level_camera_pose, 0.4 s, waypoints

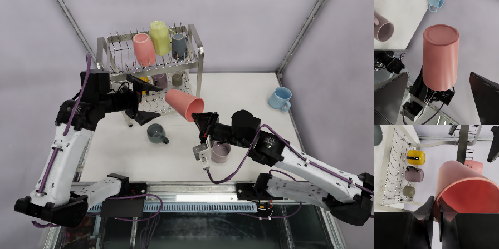R 14 517 322, -90 21 38, -17 -97 15, 6. L -114 472 361, 71 48 51, 19 -83 52, 90. Camera 848, -2 87 50, 100 2 0
R503629330410521538483403515006 L472618340571548551519417552090

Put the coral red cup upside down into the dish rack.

R503629330410521538483403515000 L476618345570546554519415549090
